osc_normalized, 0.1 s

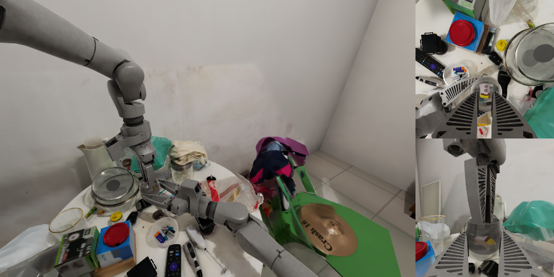R 506 243 151, 37 93 0, 93 -37 0, 69. L 507 247 192, 0 0 -100, 74 67 -1, 29. Base. Camera 42 23 642, 87 0 -50, 0 -100 -1

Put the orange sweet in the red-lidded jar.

[0.000, 0.000, 0.000, 0.000, 0.000, 0.000, 0.53, 0.004, 0.002, 0.021, 0.000, 0.000, 0.000, 0.49, 0.000, 0.000, 0.000]
